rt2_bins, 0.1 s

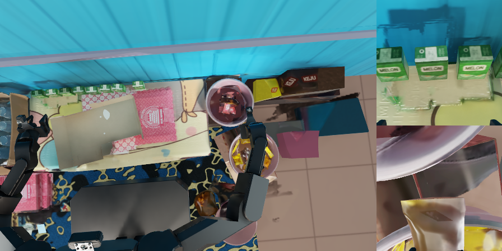R 412 -612 96, 10 -2 -99, 6 -100 2, 21. L 534 324 201, 82 0 -57, -1 -100 -1, 59. Camera 342 -328 1377, 9 0 -100, -8 -100 -1

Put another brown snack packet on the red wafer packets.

0 133 134 127 130 126 129 204 128 128 128 128 128 128 102
